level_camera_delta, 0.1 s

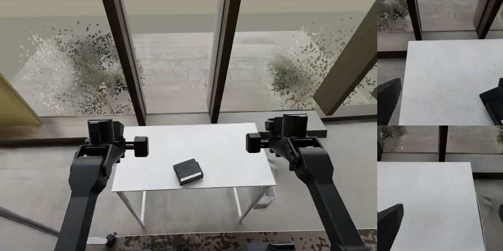R 280 561 411, -1 66 75, 100 -2 3, 86. L -217 550 386, -1 64 77, 100 0 1, 86. Camera 911, 0 77 64, 100 0 0

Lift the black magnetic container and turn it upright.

L504506504499503501500
